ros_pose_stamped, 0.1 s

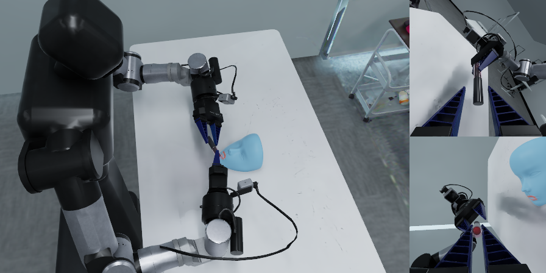R 363 -80 213, 26 96 -7, 2 -8 -100, 17. L 352 -27 210, 2 -99 -16, -70 -12 70, 44. Camera 230 -629 1144, 9 55 -83, 99 -16 0
right_pose: {position: {x: 0.3627, y: -0.0799, z: 0.2135}, orientation: {x: -0.729, y: 0.080, z: -0.103, w: 0.672}}
right_gripper: {position: 0.0169}
left_pose: {position: {x: 0.3520, y: -0.0274, z: 0.2104}, orientation: {x: 0.705, y: -0.284, z: 0.252, w: 0.599}}
left_gripper: {position: 0.0436}

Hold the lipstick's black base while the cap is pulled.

right_pose: {position: {x: 0.3627, y: -0.0800, z: 0.2136}, orientation: {x: -0.729, y: 0.081, z: -0.103, w: 0.672}}
right_gripper: {position: 0.0000}
left_pose: {position: {x: 0.3514, y: -0.0314, z: 0.2099}, orientation: {x: 0.706, y: -0.282, z: 0.250, w: 0.600}}
left_gripper: {position: 0.0435}
